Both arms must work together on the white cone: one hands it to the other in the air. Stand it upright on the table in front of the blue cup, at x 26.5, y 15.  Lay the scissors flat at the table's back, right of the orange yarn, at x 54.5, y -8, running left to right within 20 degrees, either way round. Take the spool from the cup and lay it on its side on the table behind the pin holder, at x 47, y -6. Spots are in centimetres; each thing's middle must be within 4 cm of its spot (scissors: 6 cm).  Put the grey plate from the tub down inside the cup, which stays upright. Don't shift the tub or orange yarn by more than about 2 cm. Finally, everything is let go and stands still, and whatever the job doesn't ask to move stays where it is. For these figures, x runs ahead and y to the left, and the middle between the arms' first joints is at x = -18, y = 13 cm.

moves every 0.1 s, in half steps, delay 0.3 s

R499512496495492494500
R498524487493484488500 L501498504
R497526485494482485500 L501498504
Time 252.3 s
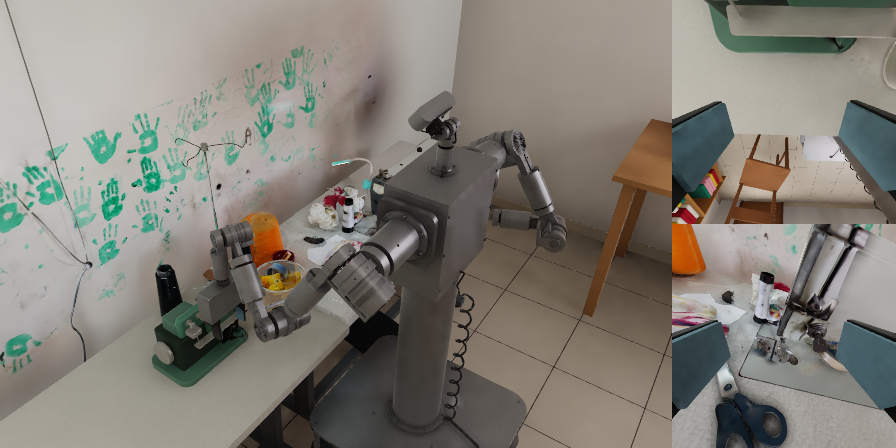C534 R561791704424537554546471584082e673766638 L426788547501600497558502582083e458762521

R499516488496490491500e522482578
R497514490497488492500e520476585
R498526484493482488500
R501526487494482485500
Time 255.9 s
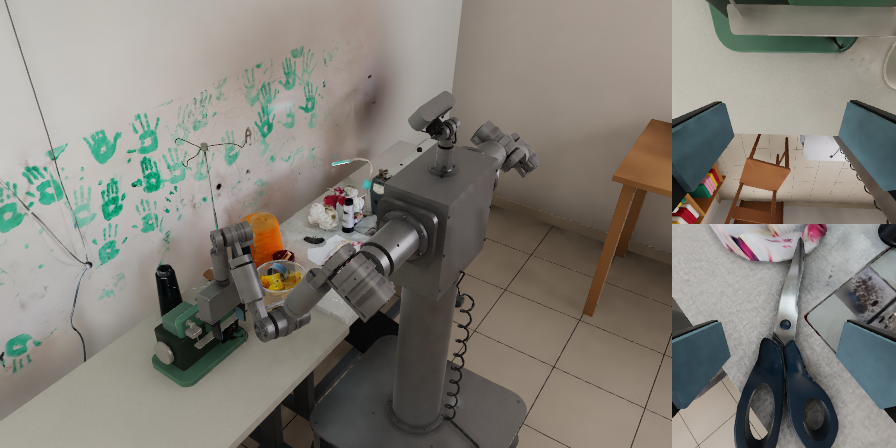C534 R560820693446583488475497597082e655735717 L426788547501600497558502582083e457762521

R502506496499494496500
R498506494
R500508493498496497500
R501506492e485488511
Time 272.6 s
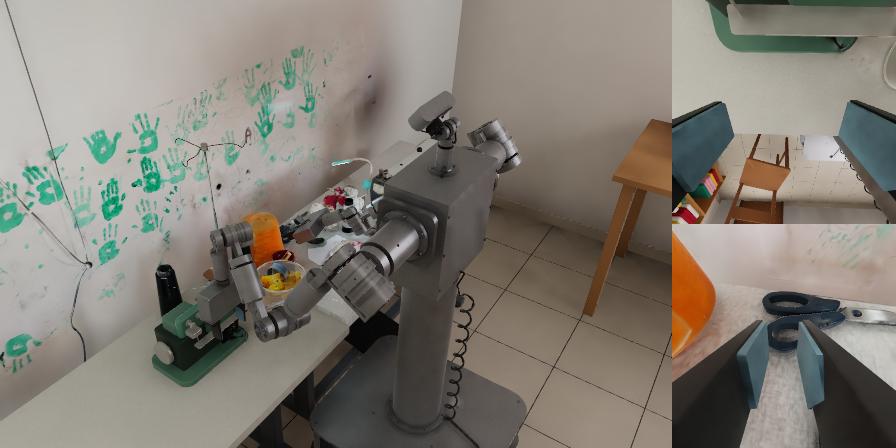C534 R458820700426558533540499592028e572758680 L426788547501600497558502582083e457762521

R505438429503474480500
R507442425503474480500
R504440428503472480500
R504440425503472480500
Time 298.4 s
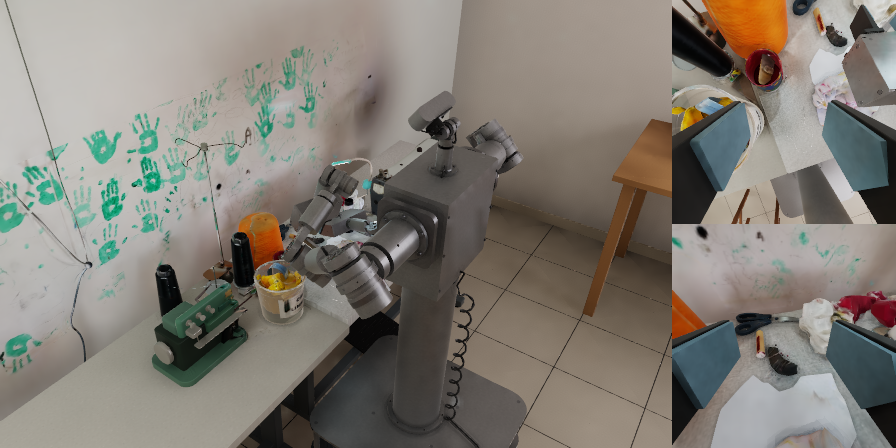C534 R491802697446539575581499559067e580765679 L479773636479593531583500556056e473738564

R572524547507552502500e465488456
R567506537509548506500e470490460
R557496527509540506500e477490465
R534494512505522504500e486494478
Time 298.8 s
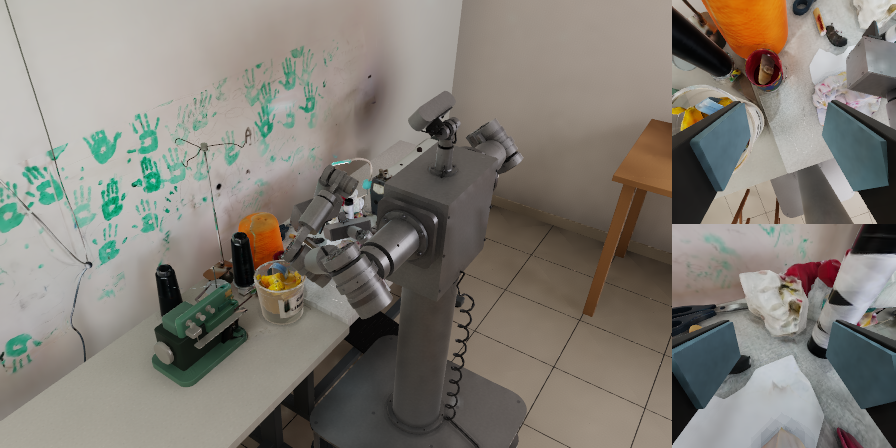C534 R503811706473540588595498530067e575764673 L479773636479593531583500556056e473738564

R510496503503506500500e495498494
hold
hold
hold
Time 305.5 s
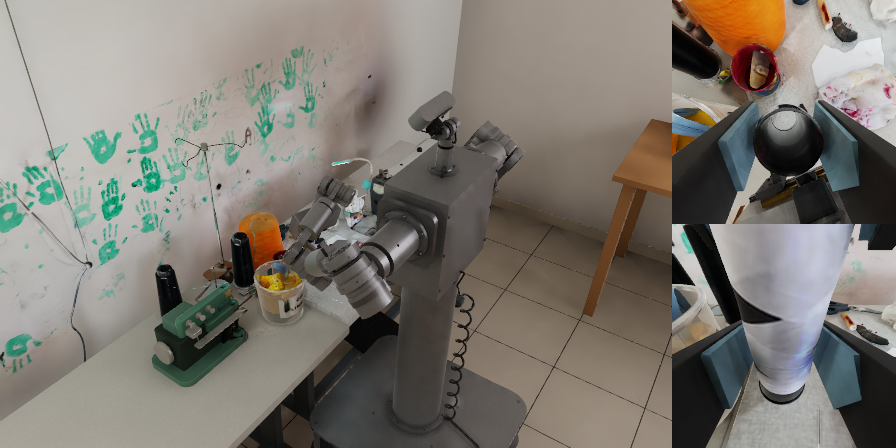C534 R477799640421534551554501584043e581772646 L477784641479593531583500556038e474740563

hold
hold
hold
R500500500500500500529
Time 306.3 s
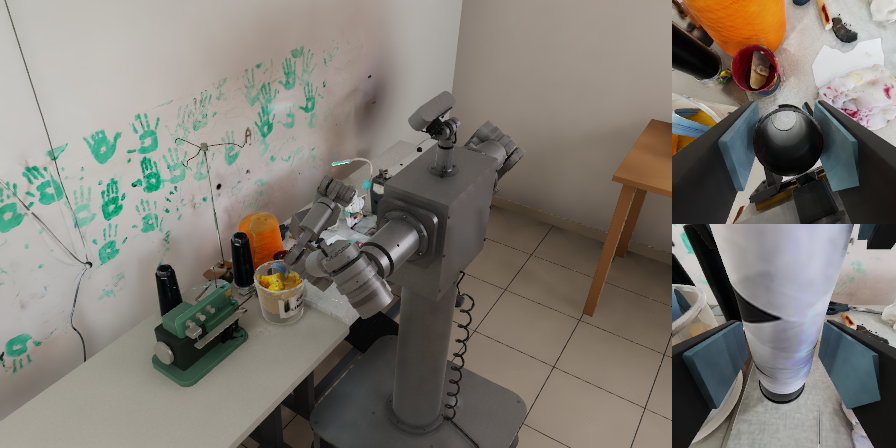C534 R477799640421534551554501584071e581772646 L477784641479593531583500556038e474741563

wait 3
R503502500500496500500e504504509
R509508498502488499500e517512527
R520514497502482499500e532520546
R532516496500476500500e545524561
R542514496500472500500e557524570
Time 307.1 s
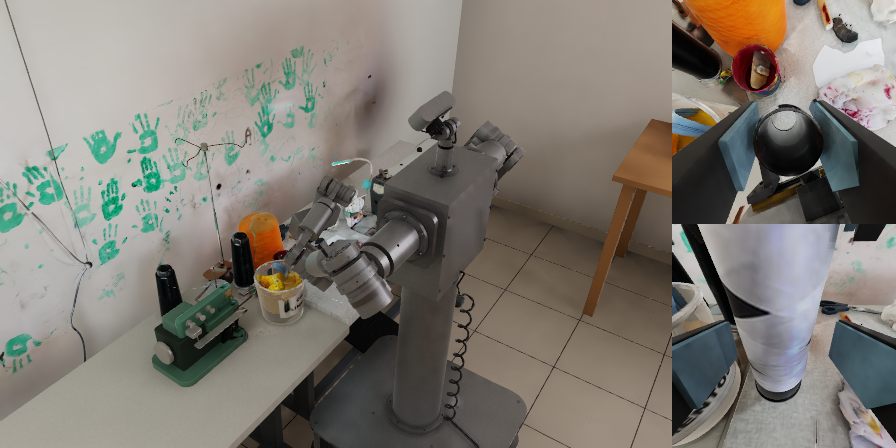C534 R478799641420534549552500585071e582773648 L477784641479593531583500556038e474741563

R552508497500472500500e560518572
R554504495500474500500e556512566
R546500498500480500500e546506553
R529500499500490500500e529502529
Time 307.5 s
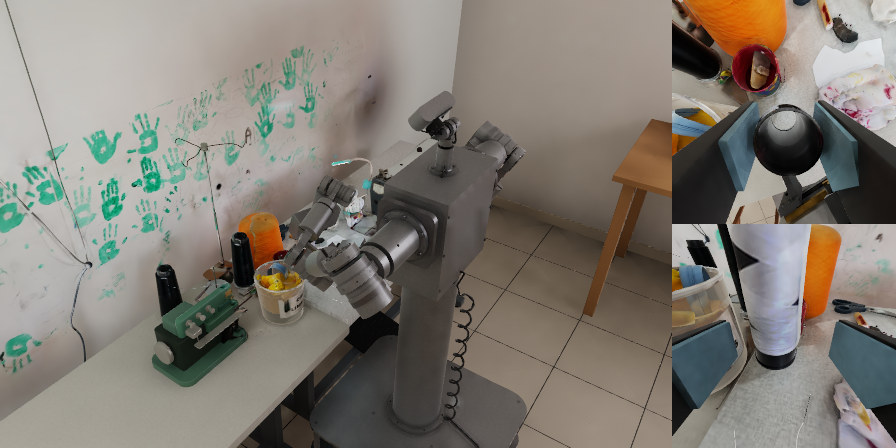C534 R486801639411534530532500595071e593777662 L477784641479593531583500556038e474741563

R513500501e510500510
hold
hold
hold
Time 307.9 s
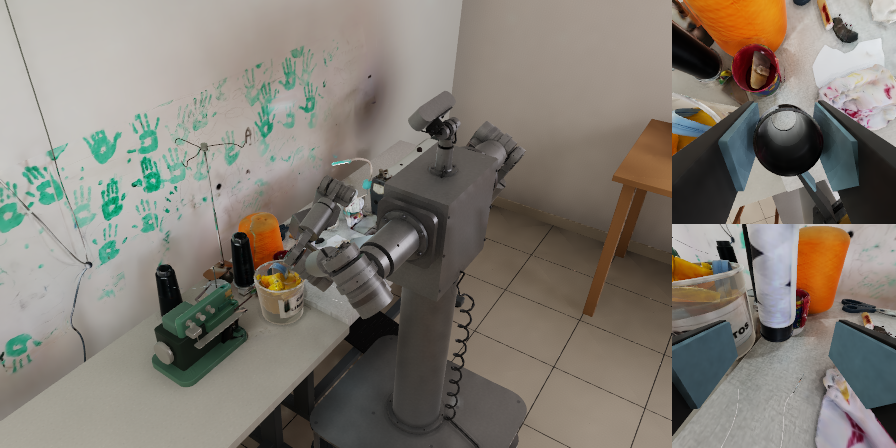C534 R493801638408534521523500597071e600778670 L477784641479593531583500556038e474741563

hold
L494532499e503518490
L486594495e510554473
L489606488e514560468
L496554488e507532482
L499512496
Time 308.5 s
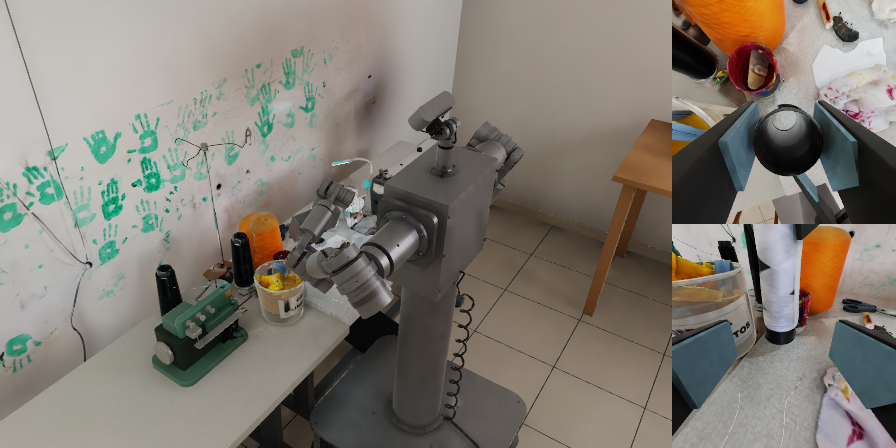C534 R493801638408534521522500597071e600778670 L476793642479592532583500556038e475744562

hold
hold
hold
hold
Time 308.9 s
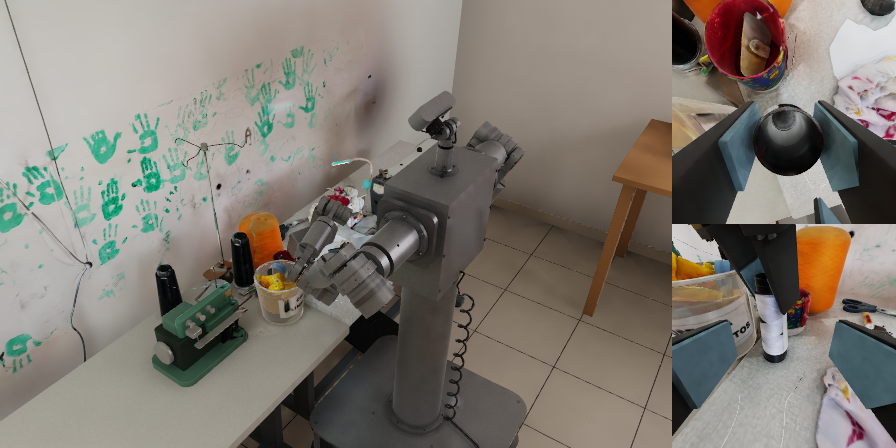C534 R493801638408534521522500597071e600778670 L475801639479593530583500556038e477751558

L500504500
L500506500
L500504500e524518499
L500504500e529520499
L504508499
L500504500
L500504500
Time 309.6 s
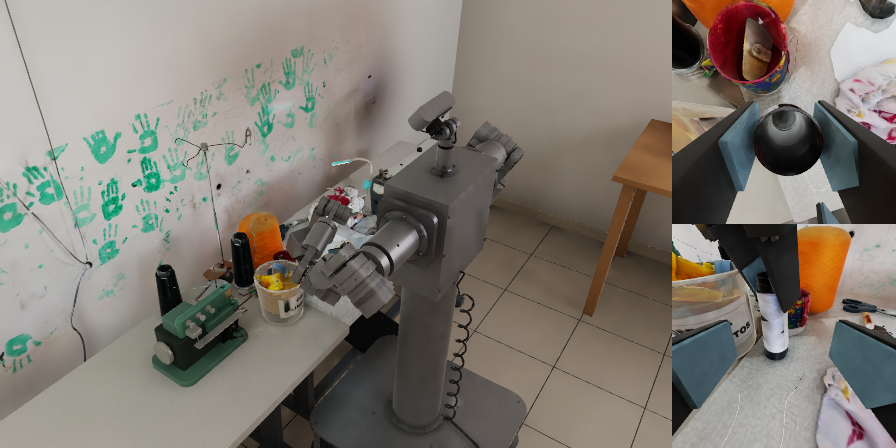C534 R493801638408534521522500597071e600778670 L474801640478593531583501556038e478752558

L500506500
L500500500
L500500500
hold
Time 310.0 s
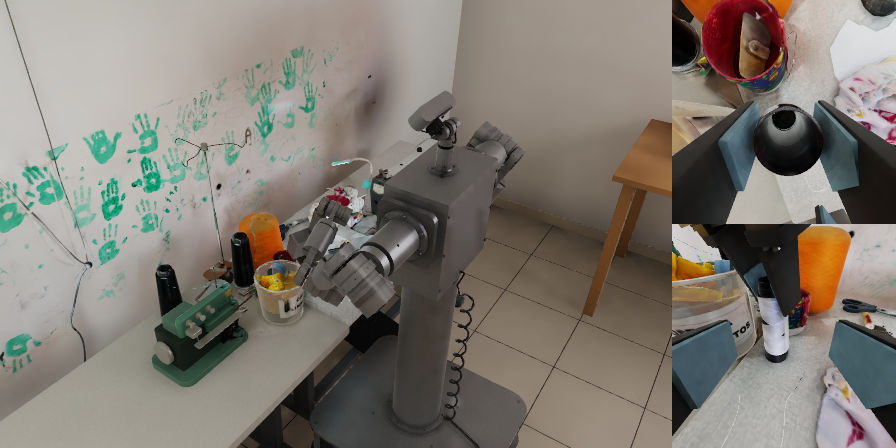C534 R493801638408534521522500597071e600778670 L474802640478593531583501556038e480753558

hold
L500500500500500500519
L500500500500500500519
L500500500500500500509
hold
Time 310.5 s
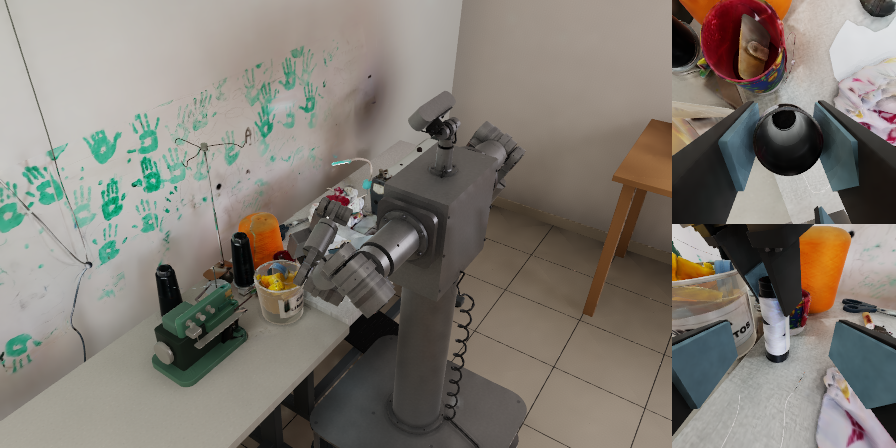C534 R493801638408534521522500597071e600778670 L475802640478593531583501556043e480753558

L502476496
L504450492
L501430484
L499418478
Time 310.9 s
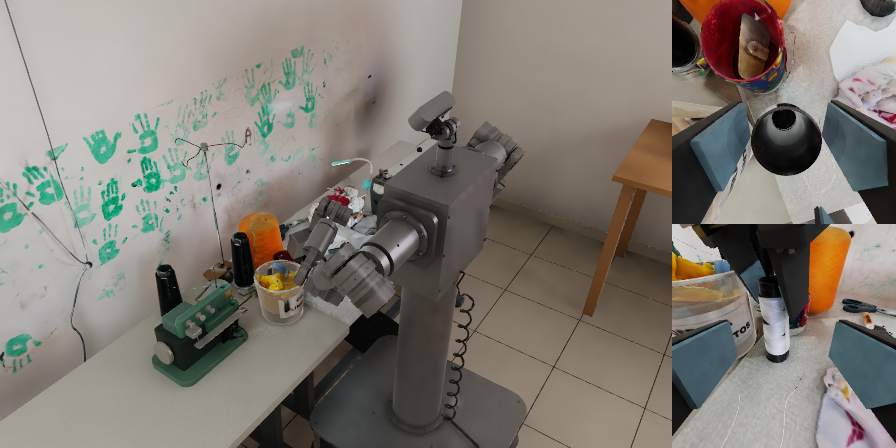C534 R493801638408534521522500597071e600778670 L475801640479593531583501556056e480753558

L488418467
L480422455
L487456475
L496490498
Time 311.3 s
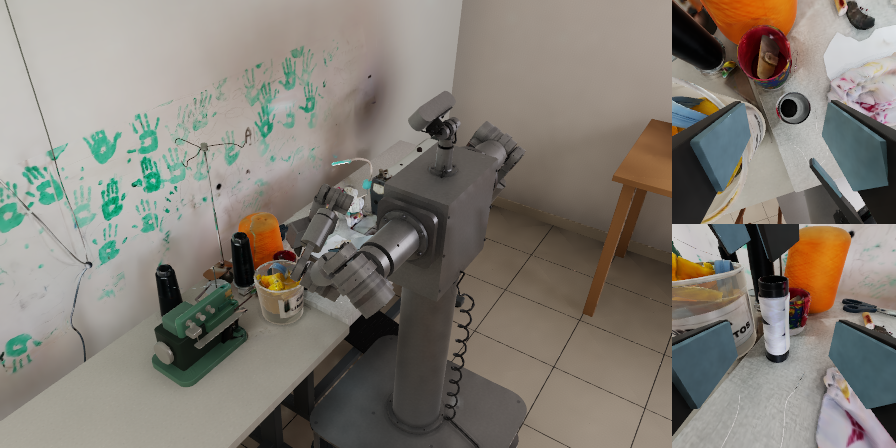C534 R493801638408534521522500597071e600778670 L475784634479593530583501555056e477749559

hold
hold
hold
hold
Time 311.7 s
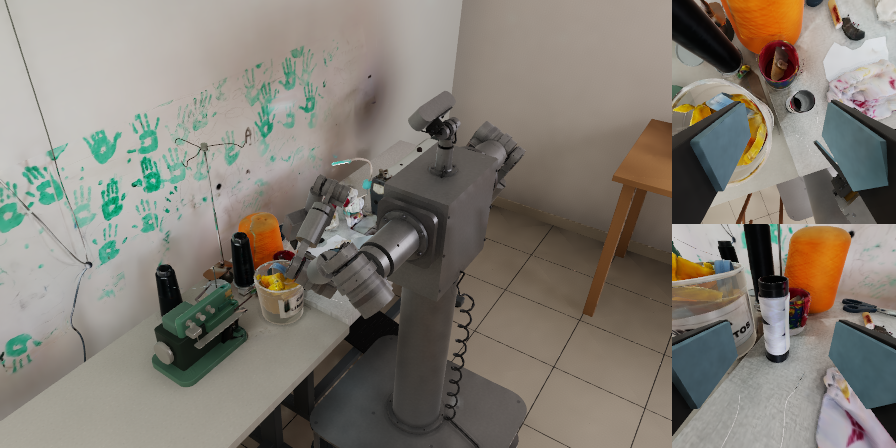C534 R493801638408534521522500597071e600778670 L472778631479593531583500556056e475748559

hold
hold
hold
hold
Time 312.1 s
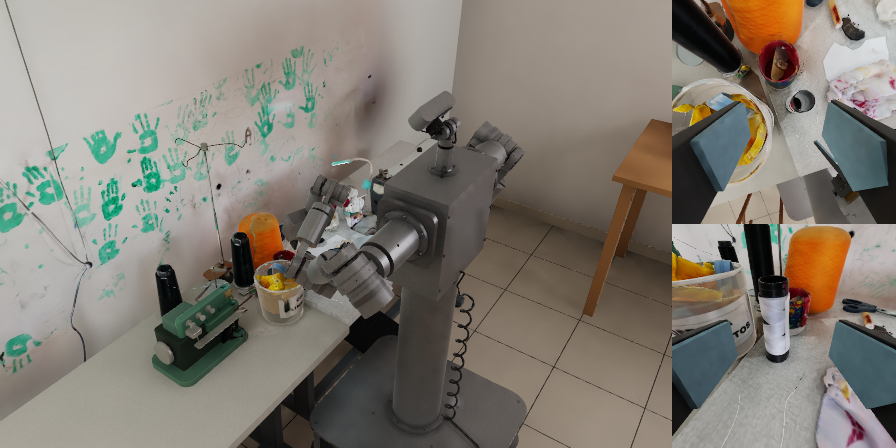C534 R493801638408534521522500597071e600778670 L472778631479593531583500556056e475748559

hold
hold
hold
hold
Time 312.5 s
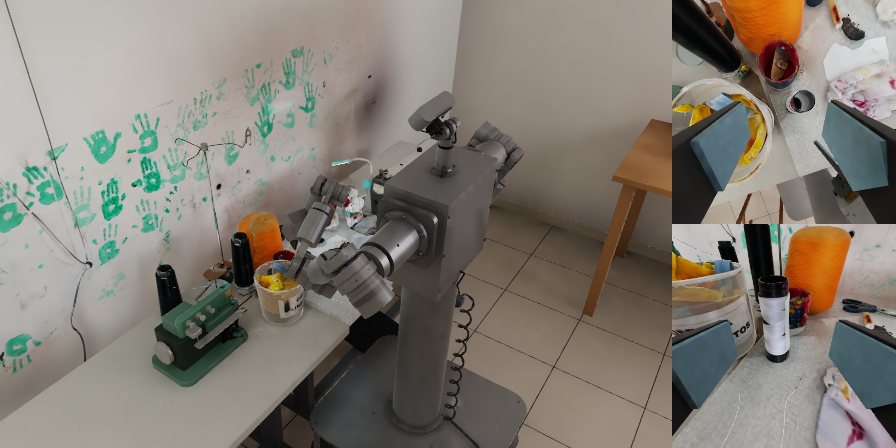C534 R493801638408534521522500597071e600778670 L472778631479593531583500556056e475748559

hold
hold
hold
hold
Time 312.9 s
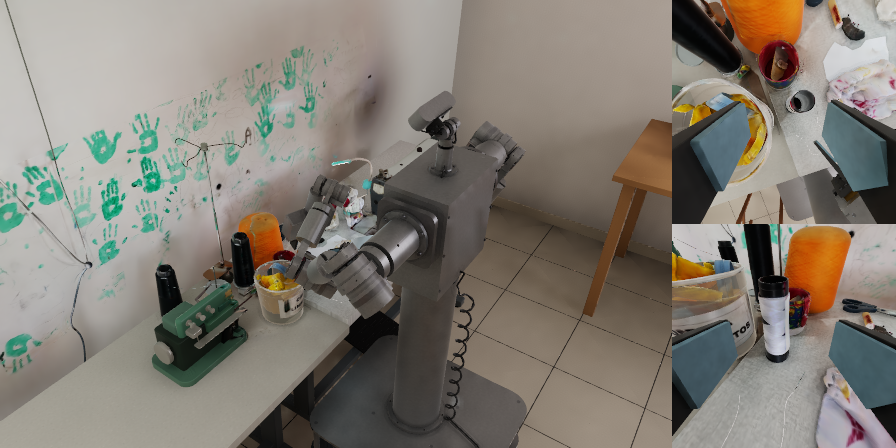C534 R493801638408534521522500597071e600778670 L472778631479593531583500556056e475748559

done
